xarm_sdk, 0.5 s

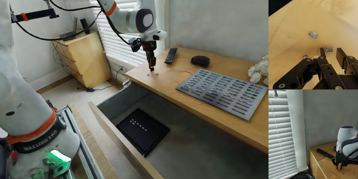R 566 117 26, 0 -1 -100, 47 88 -1, 27. Camera 121 -403 407, 40 69 -60, 79 -60 -16
arm.set_servo_cartesian([565.7, 117.5, 25.8, -179.5, 0.3, 151.8])
arm.set_gripper_position(261)

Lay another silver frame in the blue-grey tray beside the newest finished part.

arm.set_servo_cartesian([566.3, 120.0, 20.4, -180.0, -0.2, 150.6])
arm.set_gripper_position(265)
